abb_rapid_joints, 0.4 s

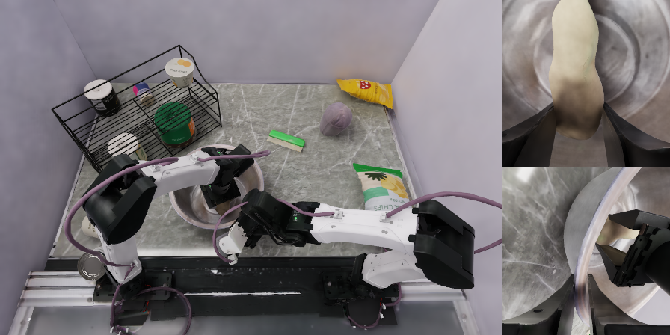R joints 66 81 44 -13 -2 -71, 168 12 101, 23 61 -76, 59 53 61, 15. L joints -46 107 69 -49 -17 -70, 243 80 37, 25 16 -95, 42 -91 -4, 47. Camera -123 8 861, 51 -2 -86, -1 -100 2
T_ROB_R: MoveAbsJ [65.6,81.0,43.5,-12.6,-2.1,-70.5], vmax, fine, tool0;
T_ROB_R: g_MoveTo 14.7;
T_ROB_L: MoveAbsJ [-46.2,107.0,69.3,-49.5,-17.2,-70.3], vmax, fine, tool0;
T_ROB_L: g_MoveTo 46.8;

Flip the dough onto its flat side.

T_ROB_R: g_MoveTo 6.8;
T_ROB_L: MoveAbsJ [-51.9,96.1,65.9,-41.3,-28.8,-58.2], vmax, fine, tool0;
T_ROB_L: g_MoveTo 44.4;
